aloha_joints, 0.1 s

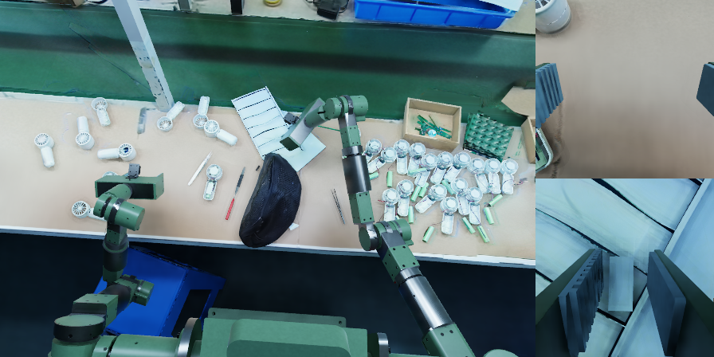R joints 158 -109 -87 -40 7 91 -42, 664 2 30, 22 35 -91, 85 -53 1, 27. L joints -108 -83 106 -141 -2 122 -20, 468 403 80, 58 -1 -82, 2 -100 2, 86. Camera 32 28 1183, 38 2 -92, 7 -100 0
[-1.879, -1.457, 1.848, -2.462, -0.031, 2.130, -0.345, 1.00, 2.764, -1.907, -1.523, -0.695, 0.115, 1.580, -0.725, 0.32]

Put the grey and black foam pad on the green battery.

[-1.879, -1.457, 1.848, -2.462, -0.031, 2.130, -0.345, 1.00, 2.764, -1.898, -1.557, -0.693, 0.144, 1.576, -0.710, 0.33]
